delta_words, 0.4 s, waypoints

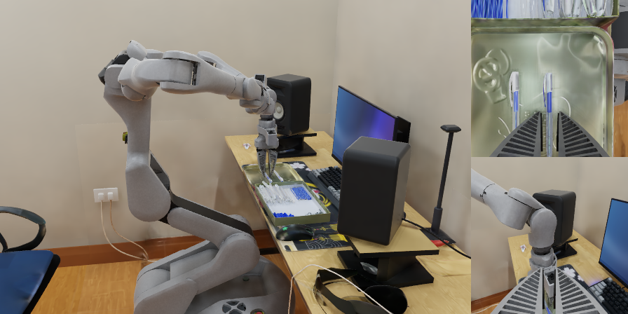R 114 475 1817, 19 40 89, 98 0 -21, 14. L 137 799 1981, 2 100 -7, -98 0 -19, 21. Camera 819, 0 34 94, 100 0 0

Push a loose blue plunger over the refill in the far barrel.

R away 1 tipaway 0 open 2 L left 4 up 51 away 4 tipaway 0 open 1
